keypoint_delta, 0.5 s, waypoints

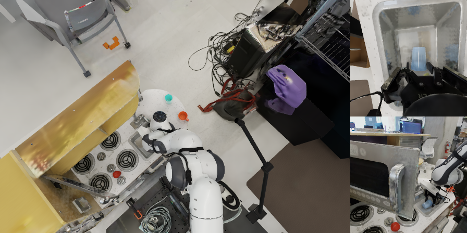R -129 1457 274, -16 98 -12, -61 0 79, 63. Camera 1478, 0 96 27, 100 0 0

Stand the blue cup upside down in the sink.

R409509430625476601631477594
